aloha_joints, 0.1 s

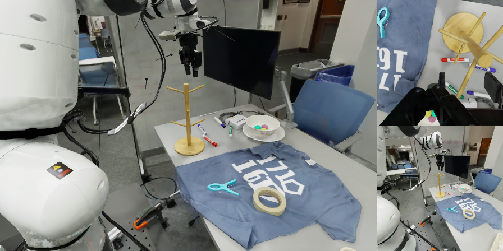R joints 30 22 9 -83 -7 104 41, 543 397 402, 2 -5 -100, 1 100 -5, 55. Camera 89 -321 637, 44 75 -50, 84 -53 -5
[0.526, 0.388, 0.158, -1.448, -0.124, 1.816, 0.711, 0.62]

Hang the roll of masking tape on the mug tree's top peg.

[0.516, 0.317, 0.122, -1.566, -0.177, 1.852, 0.777, 0.62]
